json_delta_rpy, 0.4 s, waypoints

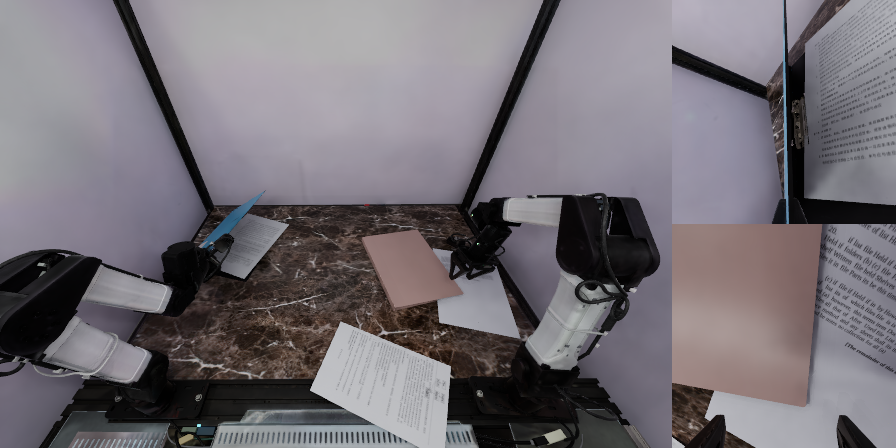R 306 -377 60, -8 26 -96, 21 -94 -27, 64. L 362 407 115, 92 21 -32, -15 -57 -81, 1. Camera -165 3 675, 76 0 -65, 0 -100 -1

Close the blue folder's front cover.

{"right": {"position": {"x": 0.0, "y": -0.2, "z": 0.0}, "grip": 0.66}, "left": {"position": {"x": 5.9, "y": -14.1, "z": 10.2}, "rotation": {"roll": -3.9, "pitch": -3.1, "yaw": -3.1}, "grip": 0.00}}
